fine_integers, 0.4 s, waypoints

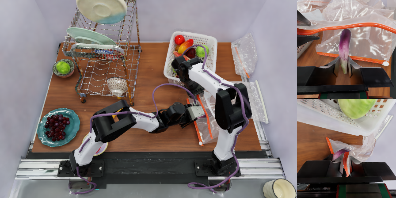R 323 -243 105, 19 -45 -87, 16 -86 48, 17. L 243 -214 37, 36 -84 -41, -93 -33 -14, 26. Camera -171 13 954, 49 -1 -87, 0 -100 1
32270,-24326,10476,26356,2826,2029,1671,24286,-21443,3710,17891,-13945,12866,2613

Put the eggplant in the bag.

32667,-24597,10382,26322,2866,2236,1656,24305,-21418,3687,17757,-13955,12908,0
